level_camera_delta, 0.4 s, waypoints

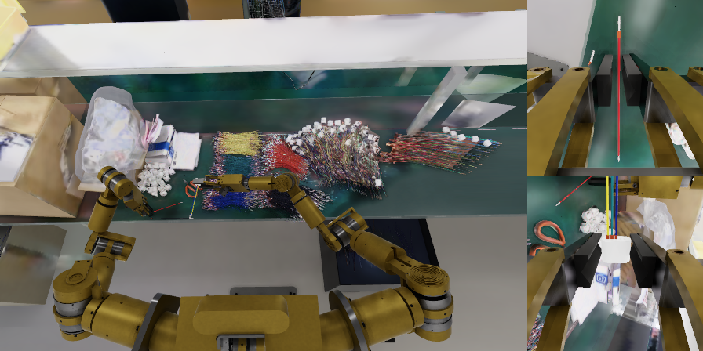R -292 1035 496, -91 37 18, -38 -93 2, 28. L -557 1211 437, 0 100 0, -33 0 94, 10. Camera 1226, -2 89 46, 100 2 0

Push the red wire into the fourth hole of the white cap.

R498498496499500500472 L499500501501500500490
